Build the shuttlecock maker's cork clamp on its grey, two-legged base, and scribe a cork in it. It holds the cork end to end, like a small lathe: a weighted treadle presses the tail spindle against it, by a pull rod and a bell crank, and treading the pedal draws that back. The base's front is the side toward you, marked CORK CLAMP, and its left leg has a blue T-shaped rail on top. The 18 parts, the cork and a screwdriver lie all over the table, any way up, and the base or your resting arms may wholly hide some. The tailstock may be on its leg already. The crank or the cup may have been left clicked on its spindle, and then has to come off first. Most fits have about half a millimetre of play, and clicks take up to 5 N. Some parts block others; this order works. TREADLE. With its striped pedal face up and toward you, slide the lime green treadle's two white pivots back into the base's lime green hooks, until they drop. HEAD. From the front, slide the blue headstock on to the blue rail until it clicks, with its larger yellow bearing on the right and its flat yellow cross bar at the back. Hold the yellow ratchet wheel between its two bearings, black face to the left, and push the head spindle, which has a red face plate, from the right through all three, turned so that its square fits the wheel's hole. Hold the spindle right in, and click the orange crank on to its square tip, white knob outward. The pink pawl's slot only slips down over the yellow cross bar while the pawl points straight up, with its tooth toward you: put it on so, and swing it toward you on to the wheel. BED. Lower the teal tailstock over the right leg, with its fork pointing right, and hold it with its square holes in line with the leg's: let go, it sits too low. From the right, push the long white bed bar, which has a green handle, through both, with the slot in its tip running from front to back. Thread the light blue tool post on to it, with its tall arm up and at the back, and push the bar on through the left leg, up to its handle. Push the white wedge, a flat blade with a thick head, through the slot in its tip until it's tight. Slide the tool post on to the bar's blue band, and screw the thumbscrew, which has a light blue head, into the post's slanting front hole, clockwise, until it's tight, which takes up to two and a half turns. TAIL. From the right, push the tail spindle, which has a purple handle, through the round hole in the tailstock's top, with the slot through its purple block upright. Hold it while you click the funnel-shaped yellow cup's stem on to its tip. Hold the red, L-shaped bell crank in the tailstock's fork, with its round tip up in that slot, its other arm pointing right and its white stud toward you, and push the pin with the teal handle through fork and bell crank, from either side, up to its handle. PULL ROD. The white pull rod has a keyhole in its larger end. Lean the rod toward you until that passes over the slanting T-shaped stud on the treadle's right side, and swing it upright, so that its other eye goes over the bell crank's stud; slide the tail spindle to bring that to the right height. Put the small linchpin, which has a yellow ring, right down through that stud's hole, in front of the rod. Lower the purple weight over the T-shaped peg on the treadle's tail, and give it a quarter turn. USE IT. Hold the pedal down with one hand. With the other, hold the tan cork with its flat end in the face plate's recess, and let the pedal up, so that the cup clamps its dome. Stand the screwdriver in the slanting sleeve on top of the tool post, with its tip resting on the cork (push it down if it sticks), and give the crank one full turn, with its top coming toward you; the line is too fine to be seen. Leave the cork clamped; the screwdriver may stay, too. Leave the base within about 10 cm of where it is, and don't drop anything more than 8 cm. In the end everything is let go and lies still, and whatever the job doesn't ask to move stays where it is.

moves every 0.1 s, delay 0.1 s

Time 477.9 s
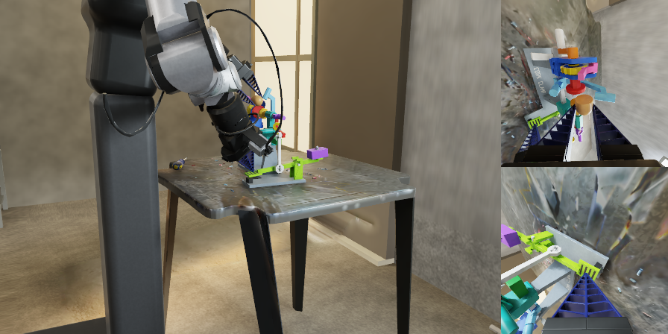C512 R500569553535583543431554451000e471494457 L505524595567570524566429524031e434483640

R500503500
hold
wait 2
L500501500501497501490
L501502501501494502490
L502505500500497501490
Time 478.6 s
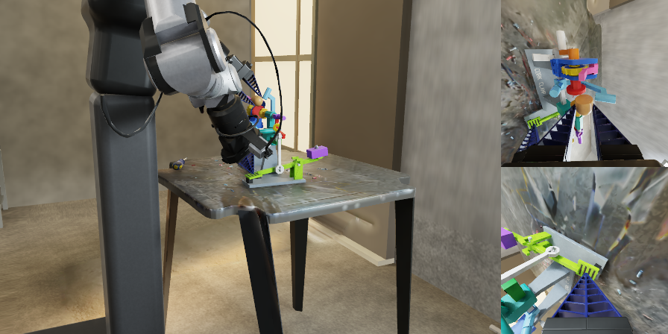C512 R500570554535584542431554451000e470495457 L505524595565571527566429525031e435483639

L503508501
L502511502
L502511501
L502510502
L502508501
